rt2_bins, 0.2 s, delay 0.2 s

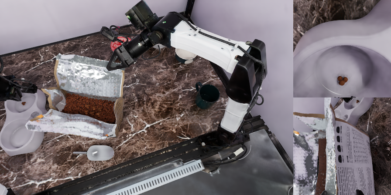R 321 -47 260, -4 85 -52, 65 -38 -66, 31. L 429 361 71, -3 -7 -100, -97 24 1, 17. Camera -72 -34 790, 41 -15 -90, -32 -95 1

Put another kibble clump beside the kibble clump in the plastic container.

0 128 128 128 128 128 128 170 122 123 116 128 128 128 214
